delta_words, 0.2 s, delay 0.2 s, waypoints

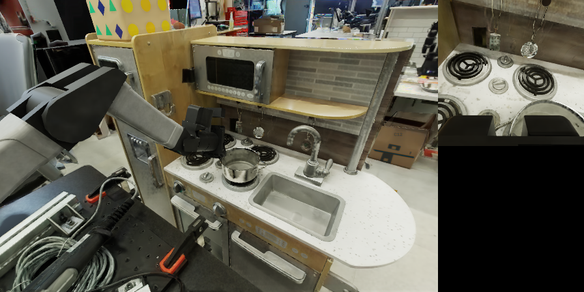R -3 421 598, 46 49 74, 88 -14 -45, 4. Camera 580, -2 54 84, 100 4 0

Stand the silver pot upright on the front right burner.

R down 17 near 1 tipnear 1 cw 1 tipleft 1 open 7
